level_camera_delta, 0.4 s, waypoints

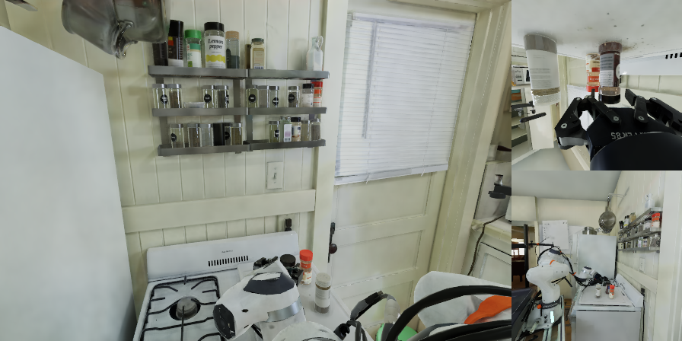R 98 471 705, 48 21 85, -87 -1 49, 70. Camera 638, 0 23 97, 100 0 0

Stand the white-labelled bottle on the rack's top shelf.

R481455450494509507501
